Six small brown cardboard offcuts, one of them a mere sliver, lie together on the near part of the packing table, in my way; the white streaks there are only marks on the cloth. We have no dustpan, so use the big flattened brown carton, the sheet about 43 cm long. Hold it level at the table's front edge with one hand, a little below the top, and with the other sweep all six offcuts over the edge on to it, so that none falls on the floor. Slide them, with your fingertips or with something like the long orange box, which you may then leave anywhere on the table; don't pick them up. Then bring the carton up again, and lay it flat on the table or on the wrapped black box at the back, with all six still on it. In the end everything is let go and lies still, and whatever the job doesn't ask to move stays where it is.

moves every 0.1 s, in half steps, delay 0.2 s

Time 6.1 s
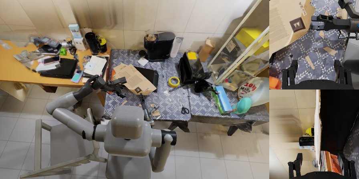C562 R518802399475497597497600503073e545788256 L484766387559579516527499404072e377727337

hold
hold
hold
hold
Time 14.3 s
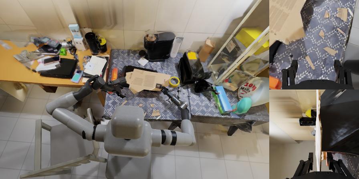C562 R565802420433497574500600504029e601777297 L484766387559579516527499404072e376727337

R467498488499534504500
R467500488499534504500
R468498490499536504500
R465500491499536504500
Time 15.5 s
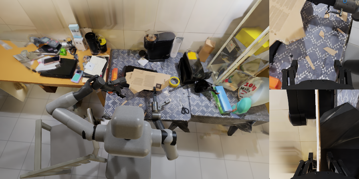C562 R550801418502496600499600504029e571793276 L484766387559579516527499404072e376727337

R483500501499516502500
R483502501498516503500e451510508
R483502501499518504500
R487502501501510503500
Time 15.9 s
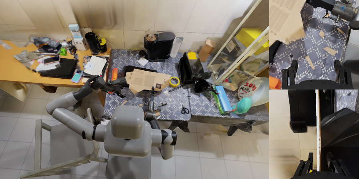C562 R548801418515496599499600504029e563795277 L484766387559579516527499404072e376727337

R493502500
hold
hold
R500500500499500502471
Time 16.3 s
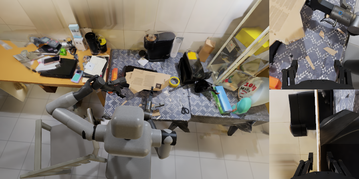C562 R546802418521496598498600504029e557796278 L484766387559579516527499404072e376727337

R500498500499500502471
R500498500500500500482
R500502500500500500494
R499494497500500500494
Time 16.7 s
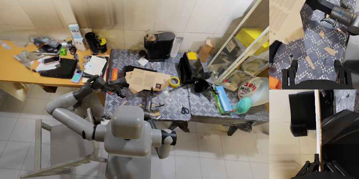C562 R546801418521497598498600504006e557796278 L484766387559579516527499404072e376727337

R499488497500500500494
R502478482e528496490 Le498482496
R506474470498498499494e536492478 Le496480495
R509476451498494499494
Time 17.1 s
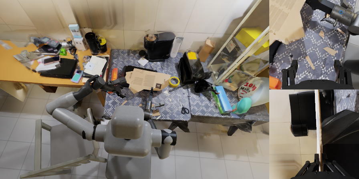C562 R547800417521497598498600504006e559795276 L484766387559579516527499404072e376726337

R513478437497494501494
R514488447
R512492446497494501494
R517496435498492499494 Le498480496
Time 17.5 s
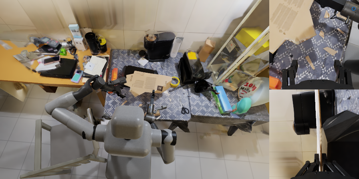C562 R549796407518498598498600502006e566792268 L483766387559579516527500404072e376724336

R523498426498494499494 Le497480493
R515500450e514468447
R515500450498496499494e513464448
R520496438498494499494
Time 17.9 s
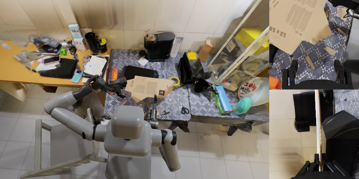C562 R552795395514500599499600501006e573784256 L484766387559579516527500404072e376722336

R522500428496492499494
R515500450
R519504450 Le499482494
R524504439500496500494 Le499480494
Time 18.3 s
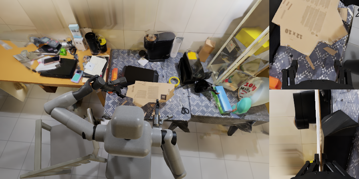C562 R555795384510501600499600499006e577775246 L484766387559579516527499404072e376722336

R526510429496494499494
R518508452e505450465
R521512454e495458468
R531514446
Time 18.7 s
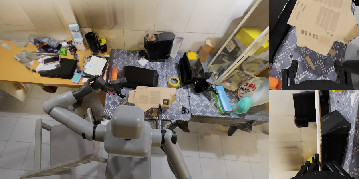C562 R559797372507502600499600498006e581764238 L484766387559579516527500404072e376720335

R536524435498500499494
R525518456
R526520457 Le499484494
R532520449 Le499482494
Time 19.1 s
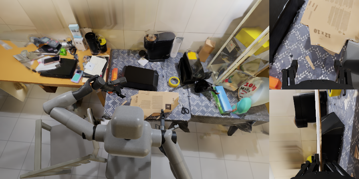C562 R565799362506502600499600498006e581755232 L484766387559579516527499404072e376719335

R538530439
R527522456
R526522455e490476486 L508504496500502500500
R528520444e488474485 L513508492500504500500
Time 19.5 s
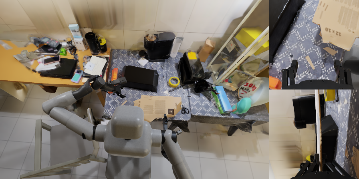C562 R571803352506502600499600498006e582748229 L484766387559579516527499404072e376718335

R535528434 L518508488500506500500
R526520455 L511508491
R520518453 L522512486500510500500
R518516440 L534520477500516500500e514484522
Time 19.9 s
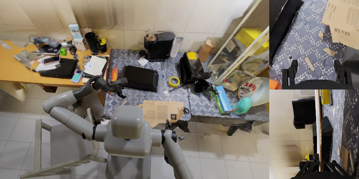C562 R576807342506502600499600498006e581743227 L485767386560579515525500403072e377718336

R522522428 L542524470498518499500e520484528
R516516451e481486489 L525516481499512502500
R512514450e473488487 L532520478499514502500
R512512438 L546526471500520500500
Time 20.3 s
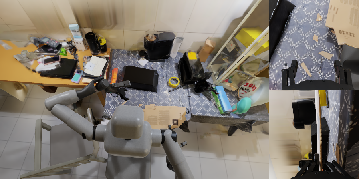C562 R579810331506502600499600498006e580740226 L492770382561579510516500401072e379716340

R514518425 L554532462497524501500
R507512447 L538524472499518502500
R505514446e466496487 L539526473499518502500
R506514437e457500485 L547530469499520502500
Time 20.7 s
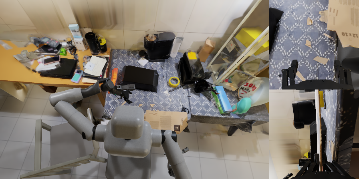C562 R581813319506502600499600498006e576738224 L500774377562579502503500400072e385716347

R516520426 L554534462497524501500
R510512453 L534524475499516502500
R505524457 L534526475499516502500e533512529
R503532449e463528497 L546528471500520500500e544516535
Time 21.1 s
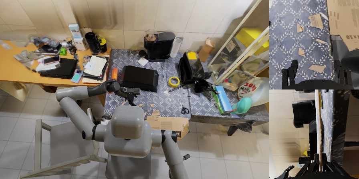C562 R583815307506502600499600498006e571738222 L510779372562578494490500401072e392717354

R503530459e457526495 L539522471497518501500
R508532481 L521514483499512502500
R502536494 L514512490502508501500
R499538494 L512514489499506502500
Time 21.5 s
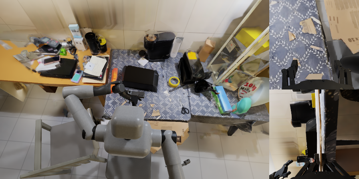C562 R583821299506503600499600497006e566742222 L517783367561578487479500402072e398719359

R497532498e462538506 L506510492
R503526502 L499506497
R502520504 L497504498
R501516503 L497504498
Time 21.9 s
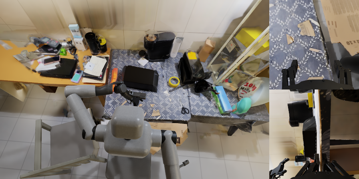C562 R583828298505503600499600497006e561749223 L519784366560578485476500403072e401720361

R502514501 L497504498
R503508502 L497504498
R503508502
R501510503
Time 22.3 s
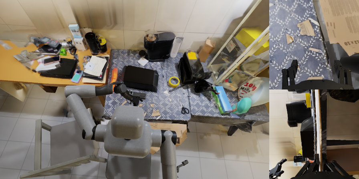C562 R583831298506503600499600497006e556754224 L519784366560579485476500403072e401719361

R499512502
R499506502
hold
hold
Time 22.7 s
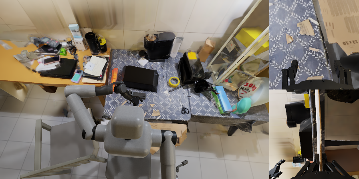C562 R583833299506504600499600496006e555756225 L519784366560579485476499403072e401719361

hold
R500500507500500500494
R501500513
R501500510
R501498510
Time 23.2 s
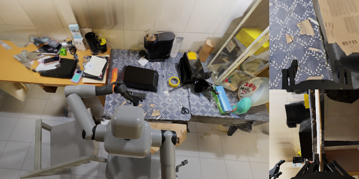C562 R583833299506504600499600496006e554756225 L519784366560579485476499403072e401719361

R501500513503500499494
R502498511e516500501
R502500511e517498499
R498502511
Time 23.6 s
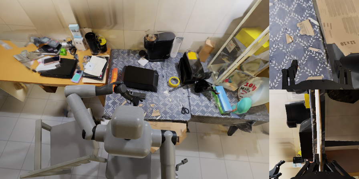C562 R583833301506503600499600497006e555756226 L519784366560579485476499403072e401719361

R499500509
R501500510
R501500513
R501500513
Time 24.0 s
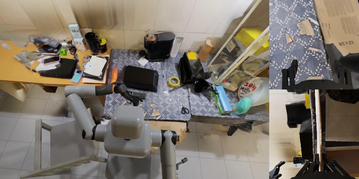C562 R583833303506503600499600497006e556756226 L519784366560579485476499403072e401719361

R500500500
hold
hold
hold
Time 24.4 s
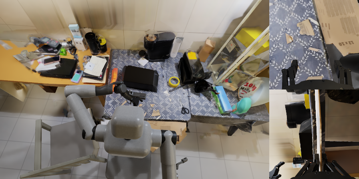C562 R583833303506503600499600497006e556756226 L519784366560579485476499403072e401719361

hold
L511516502499504494461
L521532504497508491461
L529554507492512490473
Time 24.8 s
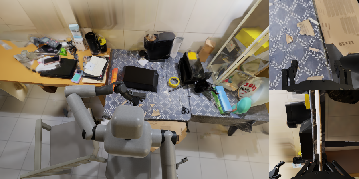C562 R583833303506503600499600497006e556757226 L519785366560578484475500403067e402720361

L535562509492514487492
L534562511492514487500
L533564508491514489500
L537566510492514487500
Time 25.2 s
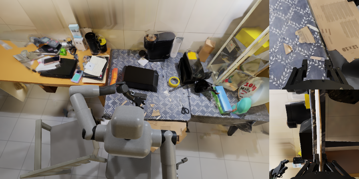C562 R583833303506503600499600497006e557757226 L526794367565572475465499406034e407726364

L535564509492512487500e544564510
L534564511492512487500e547568505
L539562510490512486500
L538562511490512486500
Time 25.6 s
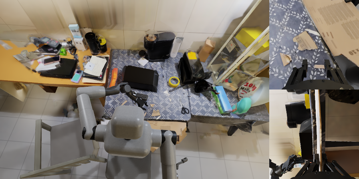C562 R583833303506503600499600497006e557757226 L533806368568564464455498411034e416736367

L535562512492512487500
L531560511494510491500
L528550509494508494500
L520538506496506495500
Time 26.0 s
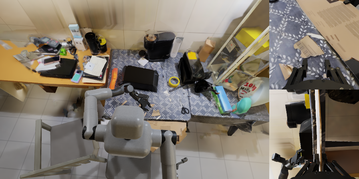C562 R583833303506503600499600497006e557757226 L540817370570554454446498416034e428747367

L516532506
L513526506
L511522502
L508520503
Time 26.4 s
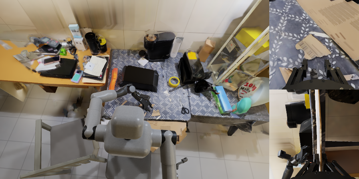C562 R583833303506503600499600497006e557757226 L544823371570551450443498418034e437753366

L506518502498500499500
L504514501
L503514499
L502514501
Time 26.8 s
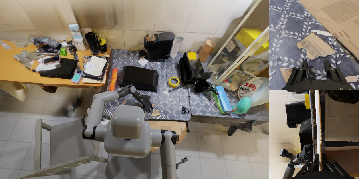C562 R583833303506503600499600497006e557757226 L546827372570550450443497418034e441756365

L500514500
L500510500
L498506499
L498506499
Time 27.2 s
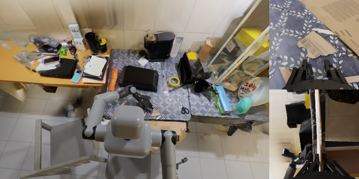C562 R583833303506503600499600497006e557757226 L547829372571550450443498418034e442757364

L498506499
L498506499
L498506499
L497506501
L497506501
L499502502
L501498503
L511498491
L522498478
L534498463501504498500
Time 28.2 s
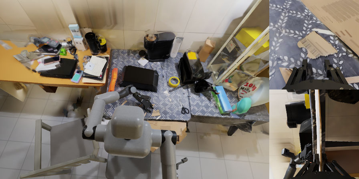C562 R583833303506503600499600497006e557757226 L547829372571550450443497418034e443757364

L540498455501508498500
L544498452501508498500
L544498452500508500500
L542498451500508500500
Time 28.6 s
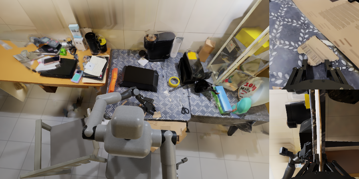C562 R583833303506503600499600497006e557757226 L554828365569550448441498419034e446758364

L540498452502508501500e529516486
L537500452503508499500e523520484
L538498446499508497500
L535498444499506497500
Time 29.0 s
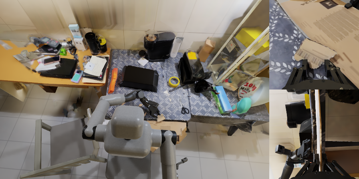C562 R583833303506503600499600497006e557757226 L562828356566551445436499423034e452759362

L534498446
L531500444
L527500441
L522482450
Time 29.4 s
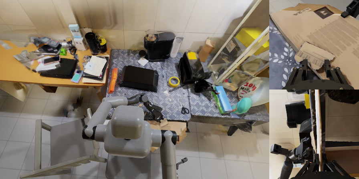C562 R583833303506503600499600497006e557757226 L569828345565550443434500425034e455761360

L518464459e489508498
L495468489501498498500e470510502
L474484514499492497500
L451500534500488500500
